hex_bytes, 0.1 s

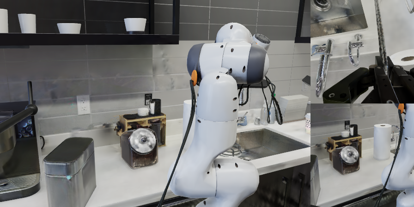R 389 253 1314, -14 76 63, -98 -3 -17, 7. Camera 617, 0 23 97, 100 0 0

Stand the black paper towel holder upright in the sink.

7AC768844852806870FFF
